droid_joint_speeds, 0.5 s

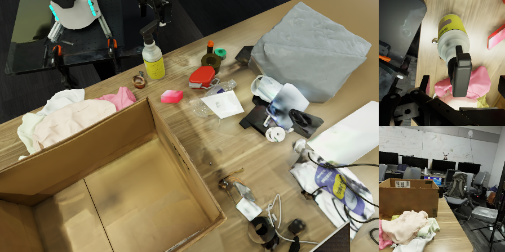R joints -22 -41 81 -147 31 127 90, 267 307 244, 14 -23 -96, 86 51 0, 84. Camera 931 320 797, -45 8 -89, 17 99 0

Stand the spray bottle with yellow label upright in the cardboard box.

[-0.18, 0.06, 0.21, -0.04, 0.05, 0.18, -0.02, 0.00]
